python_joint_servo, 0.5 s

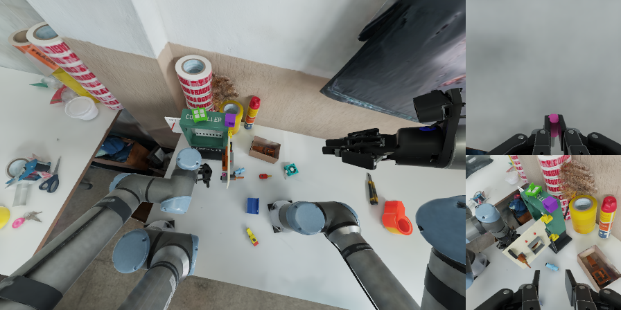R joints -98 -36 -116 -94 129 -32, 183 -293 454, 41 58 -70, 61 -75 -26, 33. L joints -107 -74 -146 -56 104 72, 226 166 51, -4 26 -97, -100 -2 4, 13. Camera 69 6 762, 37 -13 -92, -15 -99 7
right.servo_j([-1.710, -0.629, -2.019, -1.633, 2.255, -0.563])
right.gripper.move(0.033)
left.servo_j([-1.860, -1.297, -2.543, -0.986, 1.811, 1.257])
left.gripper.move(0.013)

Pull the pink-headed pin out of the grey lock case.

right.gripper.move(0.034)
left.servo_j([-1.882, -1.321, -2.560, -0.935, 1.868, 1.224])
left.gripper.move(0.000)
